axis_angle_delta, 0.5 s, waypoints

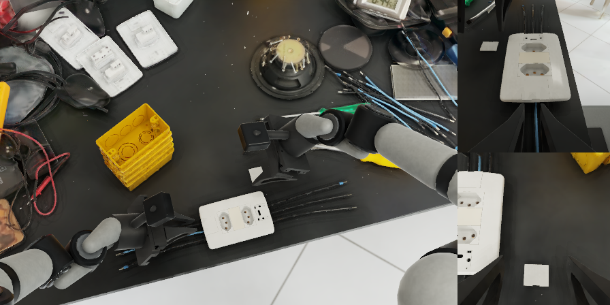R 442 -101 50, -2 67 -74, 100 3 -1, 57. L 363 36 47, 1 -89 -46, -100 -1 -1, 14. Camera 9 52 1136, 40 -10 -91, -24 -97 0

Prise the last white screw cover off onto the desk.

right position: -4.7 -0.3 3.4; rotation: -0.79 -0.58 -0.18 1.2; gripper: 9.0
left position: -0.3 1.4 -1.1; rotation: -1.00 0.05 0.05 6.6; gripper: 1.6
